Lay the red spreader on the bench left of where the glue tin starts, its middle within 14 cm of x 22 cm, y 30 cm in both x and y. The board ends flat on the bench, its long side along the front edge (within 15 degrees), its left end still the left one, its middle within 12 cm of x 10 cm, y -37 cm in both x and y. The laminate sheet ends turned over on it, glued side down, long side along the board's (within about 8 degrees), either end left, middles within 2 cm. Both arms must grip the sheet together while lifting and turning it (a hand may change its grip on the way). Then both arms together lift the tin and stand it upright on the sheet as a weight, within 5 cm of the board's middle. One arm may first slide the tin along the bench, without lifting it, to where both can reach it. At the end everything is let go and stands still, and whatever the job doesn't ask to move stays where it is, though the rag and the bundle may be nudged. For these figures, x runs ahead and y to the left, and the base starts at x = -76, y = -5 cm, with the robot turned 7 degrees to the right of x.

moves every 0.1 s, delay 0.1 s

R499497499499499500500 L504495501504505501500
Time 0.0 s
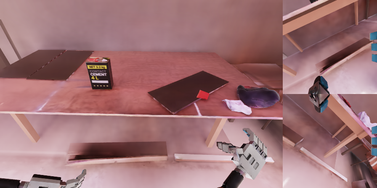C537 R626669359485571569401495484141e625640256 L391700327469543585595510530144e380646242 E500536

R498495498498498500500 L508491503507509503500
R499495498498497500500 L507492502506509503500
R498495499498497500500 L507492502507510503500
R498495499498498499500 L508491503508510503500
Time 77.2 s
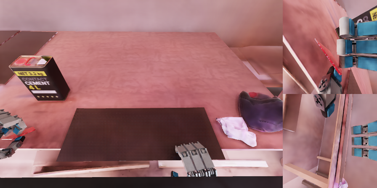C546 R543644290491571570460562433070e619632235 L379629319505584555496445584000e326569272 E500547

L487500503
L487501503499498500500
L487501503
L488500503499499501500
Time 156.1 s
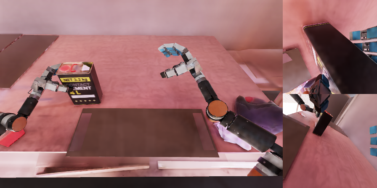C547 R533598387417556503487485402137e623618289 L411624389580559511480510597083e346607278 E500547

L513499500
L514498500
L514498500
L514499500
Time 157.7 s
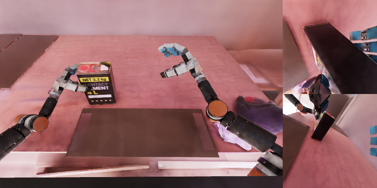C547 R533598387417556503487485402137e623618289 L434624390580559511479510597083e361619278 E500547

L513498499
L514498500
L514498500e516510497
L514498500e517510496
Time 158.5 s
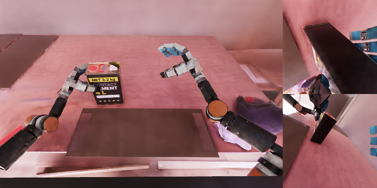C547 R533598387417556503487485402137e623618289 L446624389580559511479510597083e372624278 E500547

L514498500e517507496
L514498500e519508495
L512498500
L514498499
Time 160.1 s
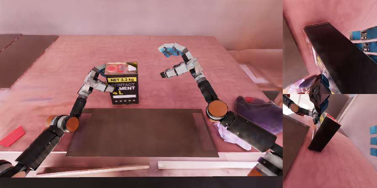C547 R533598387417556503487485402137e623618289 L470624389580559511479510597083e396628276 E500547

L512499500
L514498500500499500500
L514497500
L514498500
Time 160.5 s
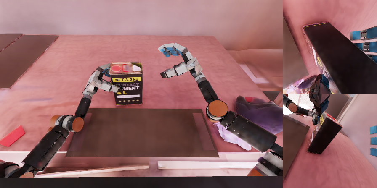C547 R533598387417556503487485402137e623618289 L475624389579560512478510597083e402628275 E500547

L514498500
L514498500
L512498500
L511498500
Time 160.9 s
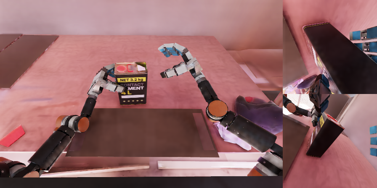C547 R533598387417556503487485402137e623618289 L481624389579560512478510597083e408627276 E500547

L510498500
L509498500
L508497500
L508497500
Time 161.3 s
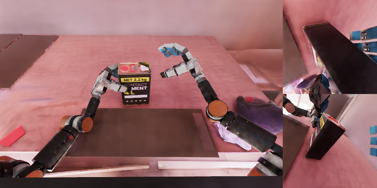C547 R533598387417556503487485402137e623618289 L485624389579560512478510597083e411626276 E500547

L507498500
L506498500
L506498500e510498498
L505498500e509498497
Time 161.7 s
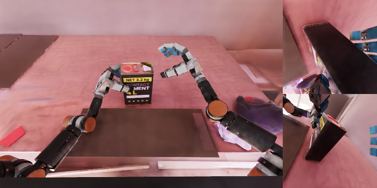C547 R533598387417556503487485402137e623618289 L488624389579560512478510597083e414625277 E500547

L504498500
L504498500
L504498500
L503498500
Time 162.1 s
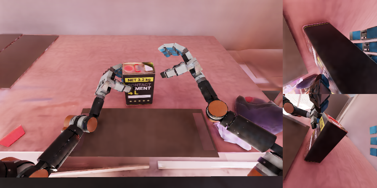C547 R533598387417556503487485402137e623618289 L490624389579560512478510597083e416624276 E500547

L503498500
L503498500
L503498500
L502498500
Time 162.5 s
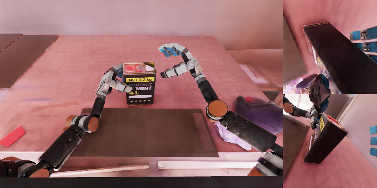C547 R533598387417556503487485402137e623618289 L491624389579559512478510597083e417624276 E500547

L502498500
L503498500
L503498500
L502498500
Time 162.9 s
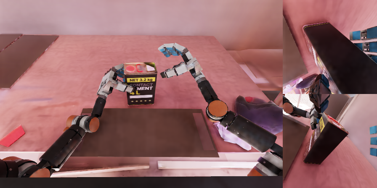C547 R533598387417556503487485402137e623618289 L492624389579559512478510597083e418624277 E500547

L502498500
L503498500
L503498500
L502498500
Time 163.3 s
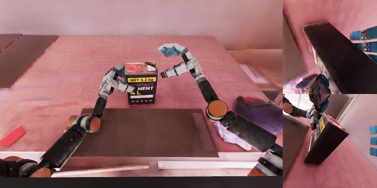C547 R533598387417556503487485402137e623618289 L493624389579559512478510597083e419623277 E500547

L501498500
L500498500
L500498500
L500498500
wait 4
R496504500
R492508499
R490509499
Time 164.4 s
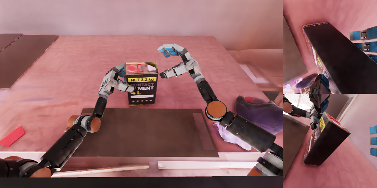C547 R532599387417556503487485402137e622618290 L493624389580559512478510597083e419623277 E500547

R490509499
R490509499500499500500
R490510499
R491510499
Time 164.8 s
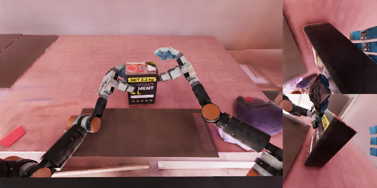C547 R528603387417556502487485402137e619618290 L493624389580559512478510597083e419623277 E500547

R491509499
R494505499
R493505499500499500496
R491508500
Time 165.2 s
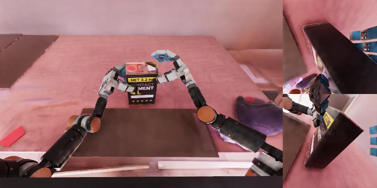C547 R524607387417556502488485402137e617618290 L493624389580559512478510597083e419623277 E500547

R490509500
R489509500
R489508500
R490508500
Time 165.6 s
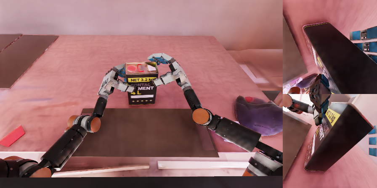C547 R519611387417556501488485402134e613617291 L493624389580559512478510597083e419623277 E500547

R490508499e493494505
R489508499e493494505
R493506500
R498501502500500500479
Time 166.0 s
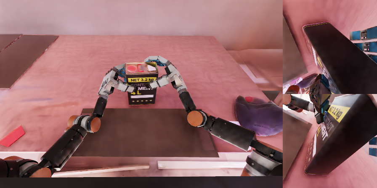C547 R516614386417556501488484402134e610615292 L493624389580559512478510597083e419623277 E500547

R500499504500500500479
R499500505501500500483
R499500505501500500480
R500500503500500499491 L500499500500500500496
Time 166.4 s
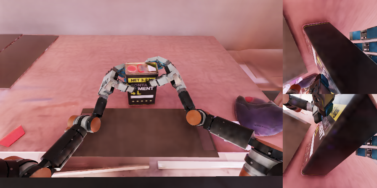C547 R516614388417555502488485402092e609614293 L493624389580559512478510597082e419623277 E500547

R500500503499500499489
R499500503500500499489
R500500503500500500492e501494505
R500500501500500500460 L500500500500500500463
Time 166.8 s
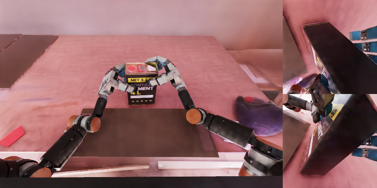C547 R516614389416555501488485402085e609613294 L493624389580559512478510597082e419623277 E500547

R500501500500500499461 L501500500500500500463
R500501500500500499461 L501499500500500500463
hold
hold
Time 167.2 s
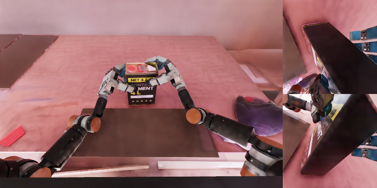C547 R516614389416555501488485402085e609612295 L493624389580559512478510597082e419623277 E500547

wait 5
R500498500 L500497500
R500496500 L500495500
R500496500 L500495499
R500496500 L500495499
R500496501 L501495500
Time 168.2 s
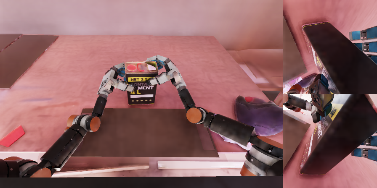C547 R515612389417555501488485402085e610612295 L493622389580559512478510597082e419623276 E500547

R500496501 L501495500
R500493500 L500492500
R500491500 L500490500
R500491500 L501490499
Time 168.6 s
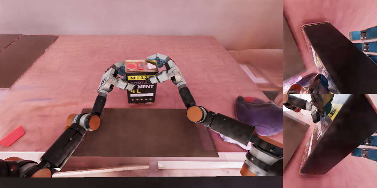C547 R515610389417555501488485402084e610612295 L493620389580559512478510597082e420623276 E500547

R500491500 L501490499
R500489500 L501488500
R500487500 L500486500
R500490500 L500489499
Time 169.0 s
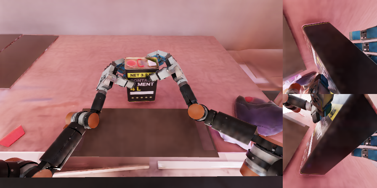C547 R516605389417555501488485402084e611612296 L493615389579559512478510597082e420623276 E500547

R500496500e504496504 L501495499
Re503496503
hold
hold
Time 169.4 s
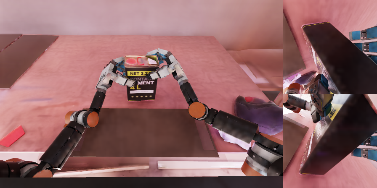C547 R516603389417555501488485402084e612611296 L493614389580559512477510597082e421623275 E500547

hold
R500501494 L500499494
R500501488 L500499489
R501501487 L501500487500501499490
R501500487500501500490 L501500487
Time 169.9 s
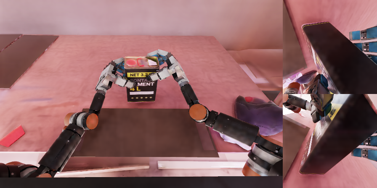C547 R516603386417555502488485402084e613613295 L493614386580559512478510597082e421625273 E500547

R500500486 L501500487500501500490
R500500486500501500490 L501500486
R500501486 L500500486500501500490
R500501488 L500500488
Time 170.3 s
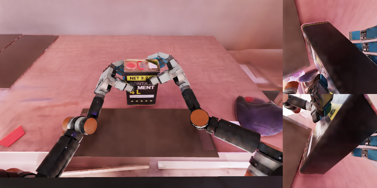C547 R516603380417555503487485402083e614617291 L493613380580559511479510597082e420627268 E500547

R500501489500501500490 L501500488e503503488
R500500487 L501500487500501500490
R500500486e505502497 L501500487
R500500486499501500490e505502498 L501499487500502500490
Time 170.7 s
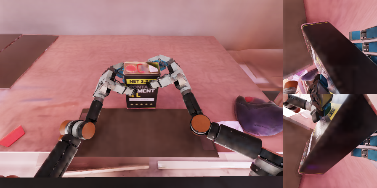C547 R516603375417555504486485402083e615620288 L493613375580559511480510597082e420629263 E500547

R500501487 L500500487
R499501486 L500500486e503503486
R499500486500501500490 L501500486e504502485
R500500488 L501500489
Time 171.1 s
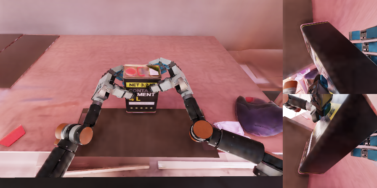C547 R516603369417555505484485402082e616621286 L493613369580559509482510598082e419631258 E500547

R500501488 L501500488500502500490
R500501487 L501500487
R500500486500501500490 L501499487
R499500486 L501499486
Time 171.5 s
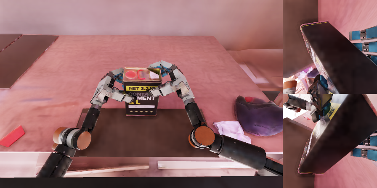C547 R516603363417555506483485403082e616624282 L493613364580559508483509598081e418632254 E500547

R499501486 L501500486499501500490
R500501486500501499490 L501500486
R500500486e501502497 L501500486
R499500488e502500499 L501500488500501500490
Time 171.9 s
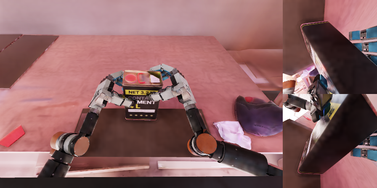C547 R516603356417555507482485403082e616626278 L494613358580559507484510598082e418634248 E500547

R499500488500501500490 L501500488
R500501486 L501500487500502500490
R500501486 L501500487
R499500486 L501500486
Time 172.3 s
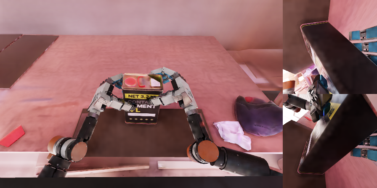C547 R517603352417555508480485403082e616627276 L494613353580559506485510598081e416634245 E500547

R499500486500501500490 L501500486
R500501486 L501500486500501500490
R500501486 L501500486
R499500488 L501500488
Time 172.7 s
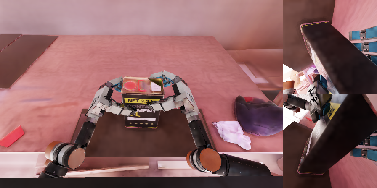C547 R517603345417555509479485403082e616629272 L494613347580559506486510599081e415635239 E500547

R499501488500501500490 L501500488500501499490
R499501486e500501497 L501500487
R499501486e501500498 L501501487500502500490
R499503488500500499490 L501502488
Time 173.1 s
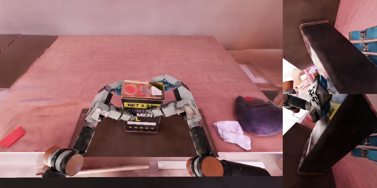C547 R517604340417555510478485404082e616631270 L494614342581559505488509599081e414635235 E500547

R500504489 L501503489
R500507492 L501506491
R499509494 L501508493
R499508496 L501507496
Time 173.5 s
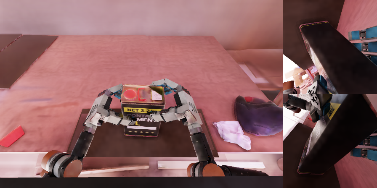C547 R517606336417555510478485404082e616631268 L494616338581559504488509599081e413635233 E500547

R499507499 L501506498
R499506500 L501505499
R499506500 L501504499
R499504500 L501502499
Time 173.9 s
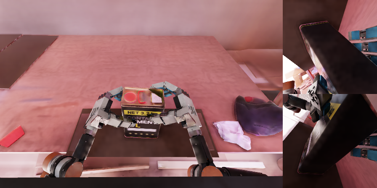C547 R517608336417555510478485404082e617632267 L494619338581559504488509599081e412635232 E500547

R499502500
R499502500
hold
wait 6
R499502499500501500509 L500500499499500500514
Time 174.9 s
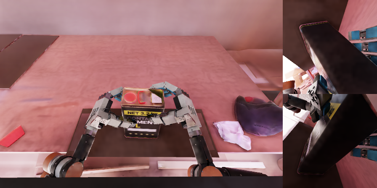C547 R517608336417555510478485404082e617632267 L494619338581559504488509599081e412635232 E500547

R499502498 L500500498
R499502498500500499514 L501500498500500500508
R500501498500500499508 L501500498
R499500495500499499528 L500500495500500500526
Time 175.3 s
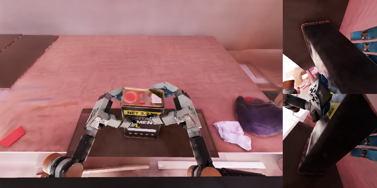C547 R517609335417555511477485404082e617632266 L494619337581559504488510599083e412635231 E500547

R500500493500499500525e502499501 L500500492500501500528
R500500494500500500532 L500501493500501501532
R500500495500500500525 L500502495500500501525e503498493
R501499496500500501524 L500501497500500500524e503498493
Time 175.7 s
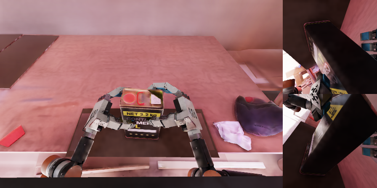C547 R517609333418556511478485404118e617632266 L494618334581558503489509599118e411635229 E500547

R501499498500500500516 L498502498499499501515
R506499499500500500509 L493501499499499501509
R511499499500500500505 L489500499500500501505
R513499499 L488501500
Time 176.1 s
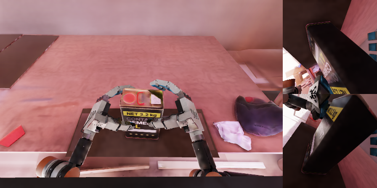C547 R519608332417555511478485404138e619632265 L492618334581558504488510599138e411635227 E500547

R514499500 L487501500
R514499501 L486500500
R514498500 L487500500
R514498500 L487500500
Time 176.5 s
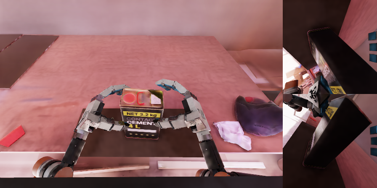C547 R525608332417555511478485404139e625632264 L486618334581558504488510599139e404637228 E500547

R513499500 L487500500
R512499500 L489500499
R509499500 L492501499
R508500501 L492501500
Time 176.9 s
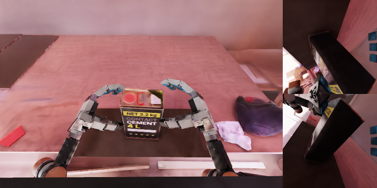C547 R530607332417555511478485404139e630632263 L481617334581558504488510599139e397637230 E500547

R509499501e507497493 L491500501
R509499500 L492501500
R508499500 L493500500
R507500500 L493501500
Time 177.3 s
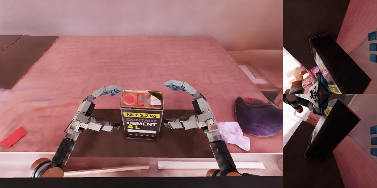C547 R529607329417555511478485404139e629630258 L472617331581558504489510599139e388636227 E500547

R506499501 L494500500
R506499501 L495501500
R505499500 L495501500
R504499500e502501493 L495500500
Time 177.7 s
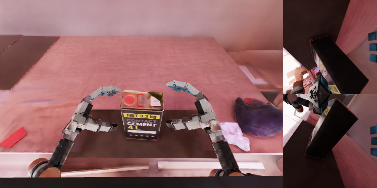C547 R532608329417555511478485404139e632630257 L470618331581558504489510599139e386636227 E500547

R504500500e502500492 L496501500
R505500500 L496501500
R504499500 L496501500
R503499501 L497501500
